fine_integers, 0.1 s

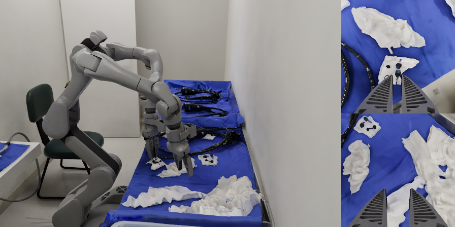R 527 -480 116, 19 19 -96, 69 -72 0, 60. L 347 -229 49, 4 -9 -99, -49 -87 6, 21. Camera 577 -1711 835, -9 94 -34, 100 9 0
52728,-48001,11644,-27975,-11251,-3726,5991,34676,-22906,4936,29594,-7766,1031,2126

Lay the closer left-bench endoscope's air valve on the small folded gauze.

52721,-47988,11651,-27968,-11258,-3715,6158,34312,-22794,8365,29607,-7787,1148,2770
